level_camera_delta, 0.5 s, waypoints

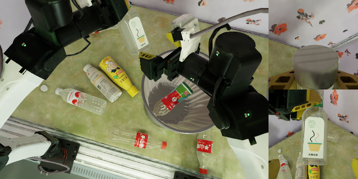R 60 389 211, -65 35 67, 75 17 64, 92. L -29 375 320, 74 23 63, 55 -75 -36, 33. Camera 773, 1 97 25, 100 -1 0

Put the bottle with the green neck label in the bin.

R460520537500500500501 L500484499504500496481
